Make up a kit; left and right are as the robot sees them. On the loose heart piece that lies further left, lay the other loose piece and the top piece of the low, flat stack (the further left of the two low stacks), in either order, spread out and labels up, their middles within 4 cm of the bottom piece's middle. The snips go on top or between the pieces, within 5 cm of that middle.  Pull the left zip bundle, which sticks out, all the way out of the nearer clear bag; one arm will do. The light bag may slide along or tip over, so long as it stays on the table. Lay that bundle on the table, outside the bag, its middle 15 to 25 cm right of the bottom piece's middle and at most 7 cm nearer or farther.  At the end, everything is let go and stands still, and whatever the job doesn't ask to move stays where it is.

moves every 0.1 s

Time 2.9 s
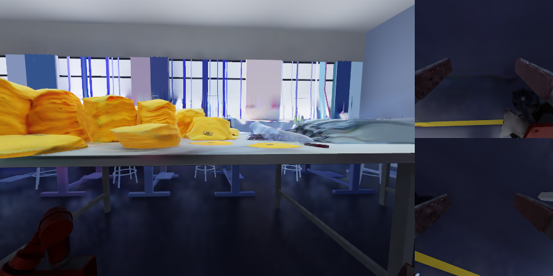C504 R603626322496597523581490558094e643605293 L399638339502600500600498501094e381613302 E500504

R519504491496507500476 L475499490500498500482
R538510482492513501476 L452500480500497501482
R543512479491515501468 L444501477500497501475
R543512477491515500474e534493460 L445501477500496501479e446494467
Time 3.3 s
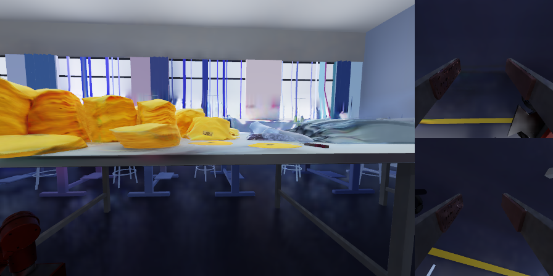C504 R617630315497599513590497543054e653605281 L380637332502600500600498505063e368613293 E500504

R544512473492515500471e537489452 L446501474500496501473e444490462
R546511469492516500478 L445500471500497501479
R547512462494515500492 L448501468499497501482
R548512457496515499500 L450501465499497501487
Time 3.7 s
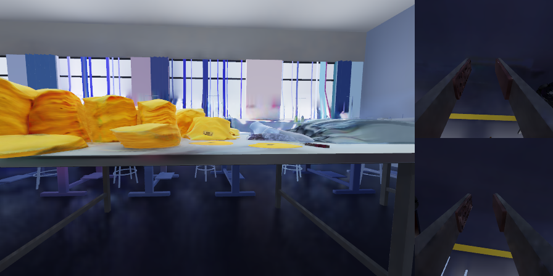C504 R637635302498600504598501520030e667596256 L356637318501600500600499510033e350611277 E500504

R548509454496515499500 L454501461500499501494e478500459
R546507452497514499500e526366393 L456501459e480500456
R541488454497511498500e506347413 L458501456e479497451
R540468453497510498500e485380435 L460501453
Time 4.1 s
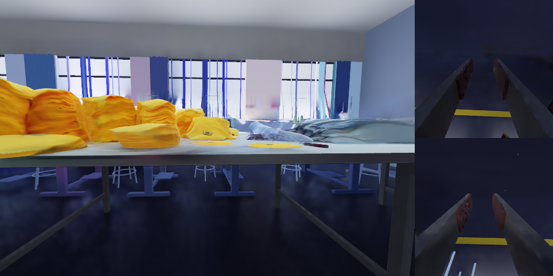C504 R655633284499600501600501503029e674558220 L337637301501600501600499510030e342611259 E500504

R528450468499506498500 L461502452
R514441480 L462502453e492496456
R506466489 L479501474e493495472
R501493496e500500499 L496500494
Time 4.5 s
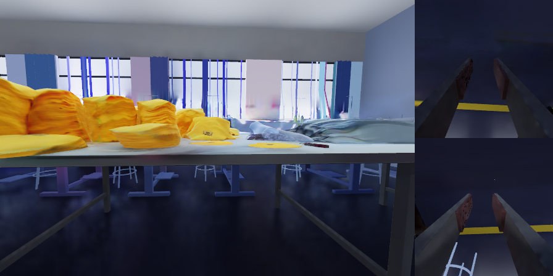C504 R661616277500600502600500499029e668542209 L325637286500600500599500510030e339610245 E500504

R499500498e502504502
hold
hold
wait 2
R500493500e501493502 L500494500e500493500
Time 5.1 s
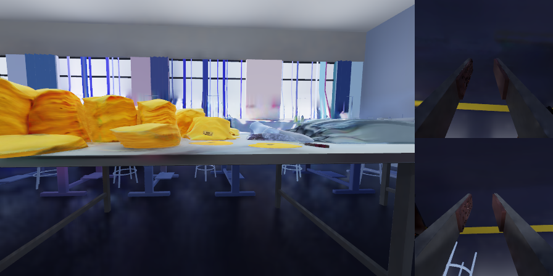C504 R660615276500600501600500499029e668542210 L325637286500600500599500510030e339610245 E500504

R500486500e501486501 L500486500e500486500
R500484499e502483501 L500483500e502482499
R500484499e504482501 L499484500e506481498
R500482500e504480502 L500482500e506479499
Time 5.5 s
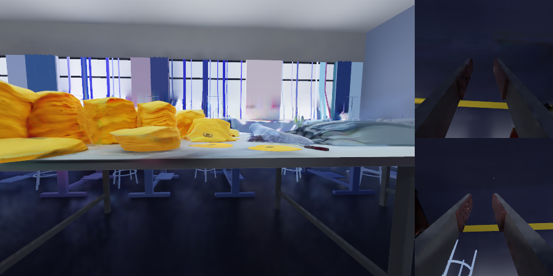C504 R660612276500600501600500499029e667539210 L325634286500600500600500510030e337607246 E500504

R500484500e505481502 L500483500e508480498
R499481500e505479501 L500482500e508478498
R500482500e504480501 L500482500e507479499
R500482500e503481501 L500482500e505480499
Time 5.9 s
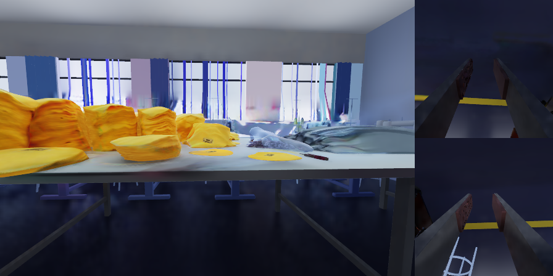C504 R660613276500600501600500499029e667539210 L325634286500600500600500510030e337608246 E500504

R500483499e505481501 L500484500e507481498
R500482500e505480501 L500482500e507479498
R500484500e506481502 L500483500e509480498
R500481500e506479502 L500481500e509478498
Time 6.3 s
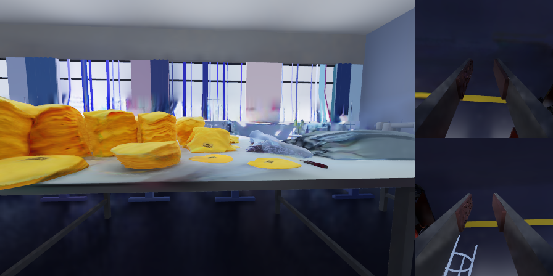C504 R660612276500600501600500500029e667539210 L325633286500600500600500510030e337607246 E500504

R500482500e505480501 L500482500e508479498
R500484500e506481502 L500484499e510480498
R500488500e506486501 L500489500e510485498
R500489499e505487501 L500489500e508485498
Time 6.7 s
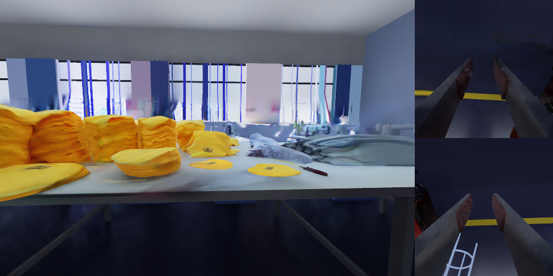C504 R660612276500600501600500500029e667539210 L325634286500600500599500510030e337607246 E500504

R500486500e505484501 L500486500e508482498
R500481500e504480502 L500482500e507479498
R500482500e503480501 L500482500e505479499
R500484500e505481502 L500483500e507480499
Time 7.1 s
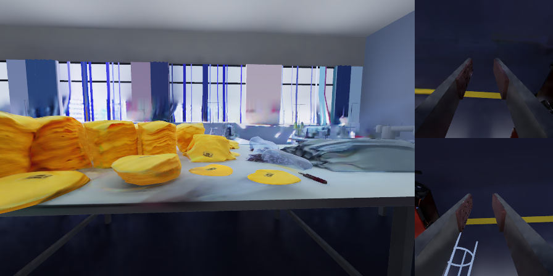C504 R660612276500600501600500499029e667539210 L325634286500600500600500510030e337608246 E500504

R500482500e505480502 L500481500e507478499
R500482500e504481501 L500482500e506479499
R500483499e505481501 L500484500e508480498
R500481500e505479501 L500482500e508478498
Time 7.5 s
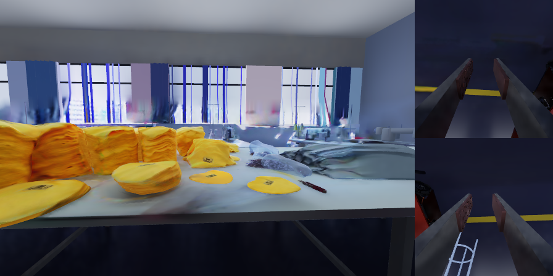C504 R661613276500600501600500500029e667540210 L325635286500600500599500510030e338608246 E500504

R500482500e504480502 L500482500e506479499
R499482500e503481502 L500482500e505480499
R500483500e504482502 L500483500e507480498
R500482500e504480501 L500481500e506479498
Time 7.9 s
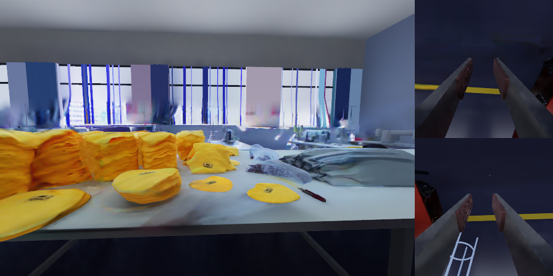C504 R660613276500600501600500500029e668540210 L325635286500600500599500510030e338608246 E500504

R500482500e503481501 L500482500e505480499
R500483499e505481501 L500484500e508481498
R500482500e504480501 L500482500e507479498
R500482500e504480502 L500482500e506479499
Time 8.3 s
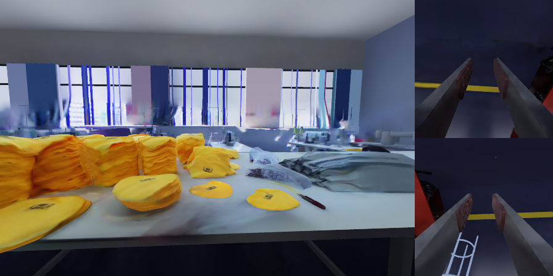C504 R660613276500600501600500499029e667539210 L325634286500600500599500510030e337608246 E500504

R500483499e505481502 L500484500e508480498
R500482500e505480502 L500482500e508478498
R500482500e504480502 L500481500e506479499
R500482500e503481502 L500482500e505480499
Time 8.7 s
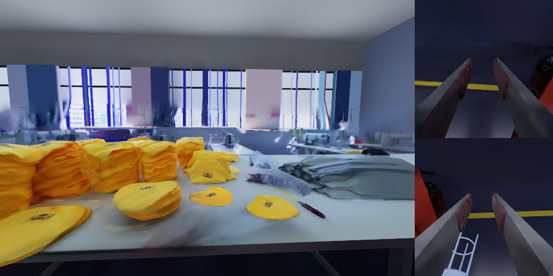C504 R661613276500600501600500499029e667540210 L325634286500600500599500510030e338608246 E500504

R500483500e505482502 L500484500e507481498
R499481500e504480502 L501482500e507479498
R500484500e506481502 L500483500e509480498
R500482500e506479502 L500482500e509478498
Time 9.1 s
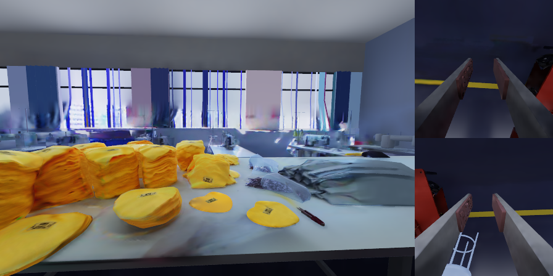C504 R661612276500600501600500500029e667539210 L325634286500600500600500510030e337608246 E500504

R500482500e504480501 L500482500e507479498
R500482500e504480502 L500482500e506479499
R500483499e505481501 L500483500e508480498
R500481500e505480502 L500482500e508478498
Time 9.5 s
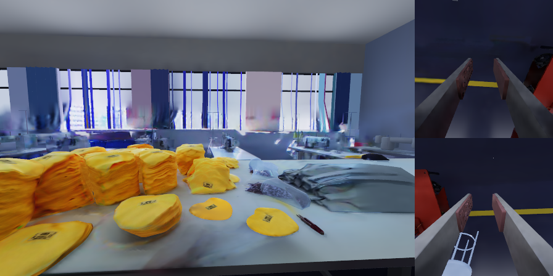C504 R661613276500600501600500500029e667540210 L325635286500600500599500510030e338608246 E500504

R500482500e504481502 L500482500e506479499
R500482500e503481502 L500482500e505480499
R500484500e504481502 L500483500e507481498
R499482500e504480502 L500482500e507479498
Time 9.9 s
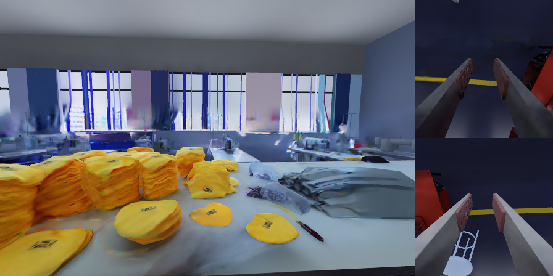C504 R660612276500600501600500499029e667539210 L325633286500600500600500510030e337607246 E500504

R500483500e506481502 L500484500e509480498
R500482500e505479502 L500482500e509478498
R500482500e504480501 L500482500e507479498
R500482500e504481501 L500482500e506479499
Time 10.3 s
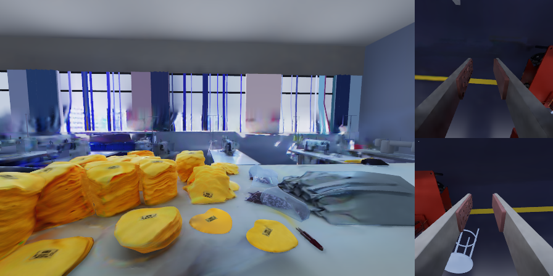C504 R660612276500600501600500499029e667539210 L325634286500600500599500510030e337608246 E500504

R500483500e505481501 L500483500e508480498
R500481500e505480501 L500481500e507478498
R500482499e504480501 L500482500e506479499
R500484499e505481501 L500484500e509480498
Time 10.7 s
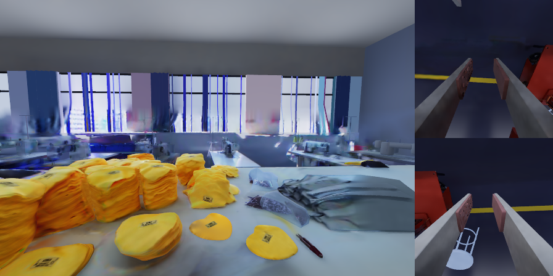C504 R661612276500600501600500499029e667539210 L325633286500600500600500510030e337607246 E500504

R500482500e505480502 L500482500e508478498
R500488500e505486502 L500488500e507485499
R499495500e504493502 L500495500e505493499
Re503498502 Le505497499
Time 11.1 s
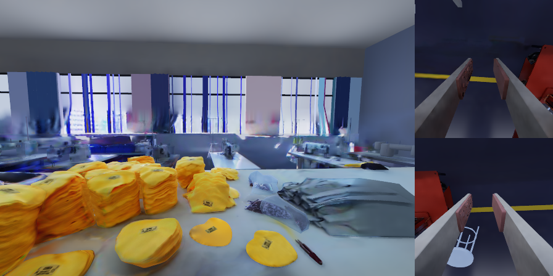C504 R661614276500600501600500500029e668540210 L325635286500600500599500510030e338609246 E500504

Re504498502 Le505497499
Re503498502 Le505497499
Re503498502 Le505497499
Le505497499
Le505497499
Le505497499
Le505497499
R500492500e500492501 L500492500e500492500
R500485500e500485501 L500485500e500485500
R501483500e502482501 L500483500e503483500
R500484500e504481502 L500483500e506481499
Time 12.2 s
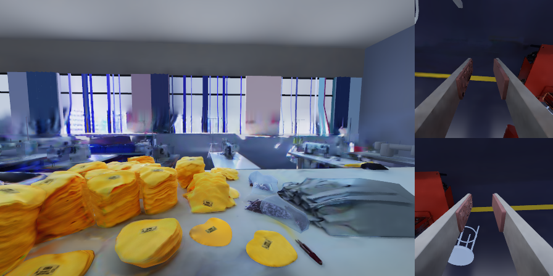C504 R660609276500600501600500500029e666536210 L325630286500600500600500510030e336605246 E500504

R500484500e507480502 L500484500e509480497
R500489500e507486502 L500489500e509485498
R500489500e506487501 L500489500e508486499
R500485500e505483501 L500485500e507482498
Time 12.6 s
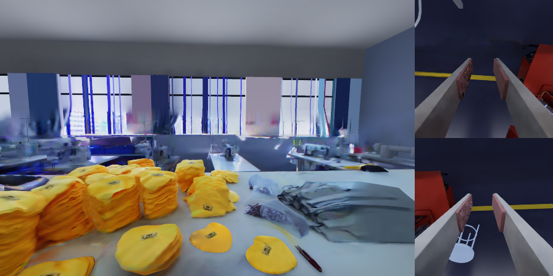C504 R660610276500600501600500500029e667538210 L325632286501600500599499510030e336606246 E500504

R500481500e504479501 L500482500e506479498
R500483500e506481501 L500483500e509480498
R500482501e506479502 L500481500e508479499
R500482500e505480501 L500482500e507479499
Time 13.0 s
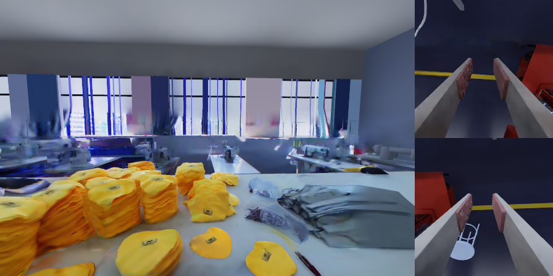C504 R660609276500600501600500499029e666536210 L325630286500600500600500510030e336605246 E500504

R500483499e506481501 L500484500e509480498
R500482500e506478502 L500482500e509478498
R500482500e505479502 L500482500e507479498
R500482500e504480501 L500482500e506479499
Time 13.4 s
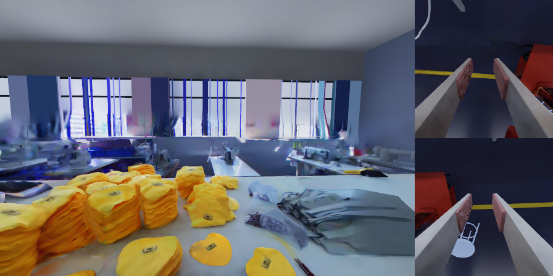C504 R660610276500600501600500499029e666537210 L325631286500600500600500510030e336605246 E500504

R500483500e506481502 L500483500e508480499
R500482500e506479502 L500481500e508478498
R500482500e505480502 L500482500e506479498
R500483500e506481502 L500484500e509480498
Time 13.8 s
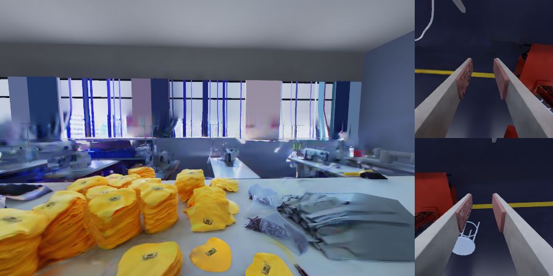C504 R660610276500600501600500500029e666537210 L325631286500600500600500510030e336605246 E500504

R500482500e506479502 L500482500e509479499
R500482500e505479501 L500482500e507479499
R500483500e506480502 L500483500e509480498
R500482500e506479502 L500481500e508478498
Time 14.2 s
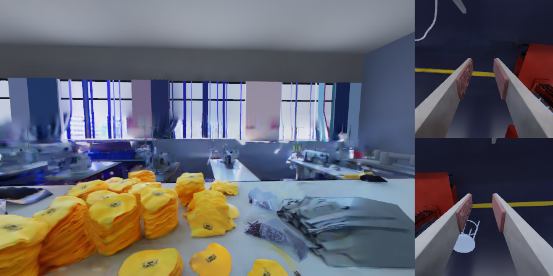C504 R660609276500600501600500500029e666537210 L325631286500600500600500510030e336605246 E500504

R500482500e505480501 L500482500e507479498
R500483500e507480502 L500483500e509480498
R500489500e507486502 L500489500e509485498
R500489500e506486501 L500489500e508486498
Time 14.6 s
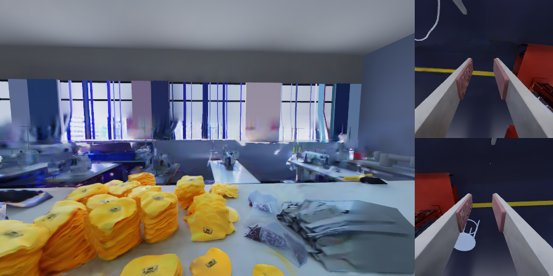C504 R660609276500600501600500500029e666537210 L325631286500600500600500510030e336605246 E500504

R500486500e505484502 L500486500e508483499
R500491500e507488502 L500491500e510487498
R500496500e507493502 L500496500e509492498
Re506496502 Le509496498
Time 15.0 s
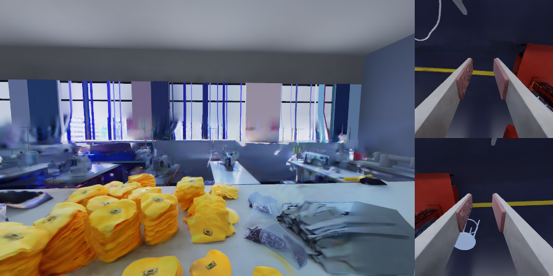C504 R660609276500600501600500500029e666536210 L325630286500600500600500510030e336605246 E500507

Re506496502 Le509496498
Re506497502 Le509496498
Re507497502 Le509496498
Re506496502 Le509496498
Re506496502 Le509496498
Re506497502 Le509496498
E500737
E500737
E500690
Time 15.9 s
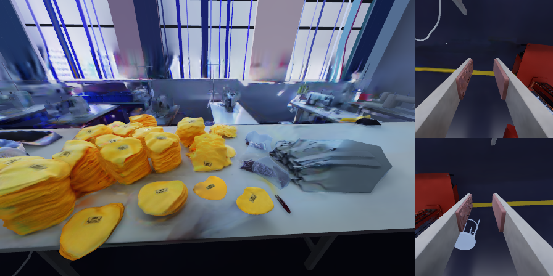C527 R660604272500600501600500500029e666531205 L325625281500600500600500510030e336600241 E500528

E500620
E500548
E500509
hold
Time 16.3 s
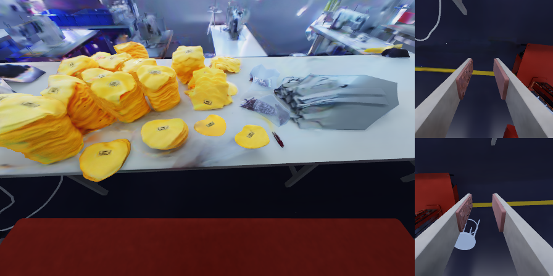C551 R660597270500600501600500500029e667525203 L325619279500600500599500510030e336593239 E500551

hold
B502496504
B504491507
B506486510
B507484510
B508483511
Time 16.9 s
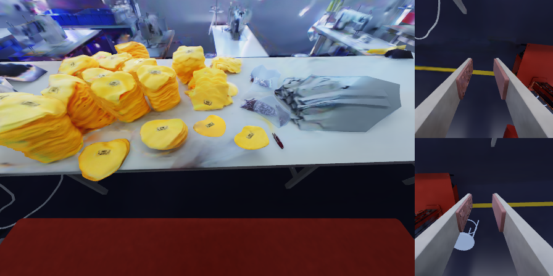C551 R660597270500600501600500500029e666525203 L325619279500600500599500510030e336593239 E500551

B508483511
B508483511
B508483511
B508483511
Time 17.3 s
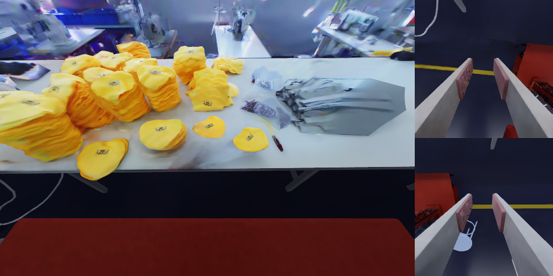C551 R660597270500600501600500500029e666525203 L325619279500600500599500510030e336593239 E500551

B507483511
B507483511
B507483511
B508483510
